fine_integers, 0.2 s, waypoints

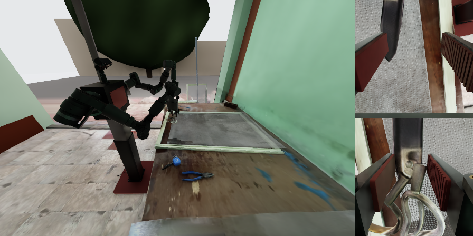R 510 -23 219, 10 47 -87, 95 -31 -6, 37. L 493 66 293, -4 -16 -99, -98 22 0, 60. Camera 521 -876 674, 1 87 -50, 100 -2 0
50969,-2338,21930,-22416,-15957,-5251,3661,49274,6578,29349,18824,-23472,1509,6020

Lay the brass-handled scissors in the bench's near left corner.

48797,1556,24499,-21302,-17499,-5667,1889,49438,6399,29340,18835,-23493,1601,6226
